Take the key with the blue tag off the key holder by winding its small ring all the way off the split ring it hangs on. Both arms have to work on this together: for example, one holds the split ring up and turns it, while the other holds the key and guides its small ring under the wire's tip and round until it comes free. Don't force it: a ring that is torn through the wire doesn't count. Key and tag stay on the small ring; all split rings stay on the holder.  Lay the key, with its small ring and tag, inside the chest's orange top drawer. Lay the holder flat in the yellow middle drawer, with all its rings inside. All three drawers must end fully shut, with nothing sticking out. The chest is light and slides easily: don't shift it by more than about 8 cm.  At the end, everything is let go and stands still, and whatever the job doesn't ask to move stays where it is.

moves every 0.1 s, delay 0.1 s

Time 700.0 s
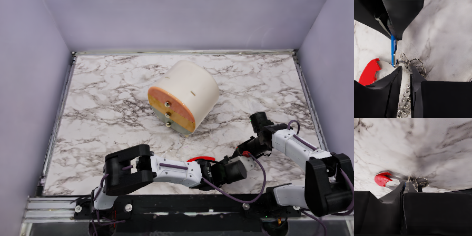C560 R552733331467594504546520413003 L544733325548573548547525415014

R501507498500504499498 L497490499501501497500
R501507499 L497490499
R502507499 L497491499
R502507499 L499492500
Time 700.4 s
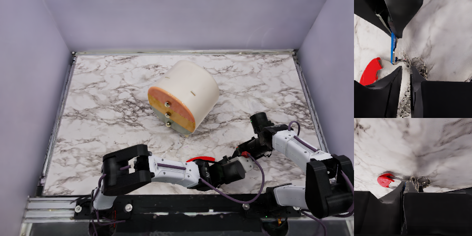C560 R552733331467594504542519411003 L543732325549572548546525415014

R502506499 L500496500
R502504500
R501502501
R501501501
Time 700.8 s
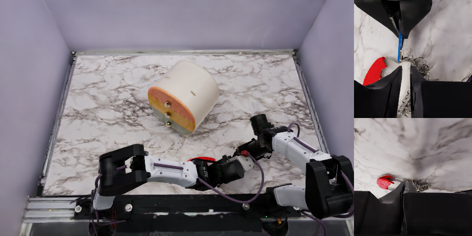C560 R552734331467594505541519411003 L543730325551571549547525415014

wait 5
L500501500500499501500
L501502501501497500500
R501501499 L502502501501494500500
L502502502501491500500
L502503503501489501500
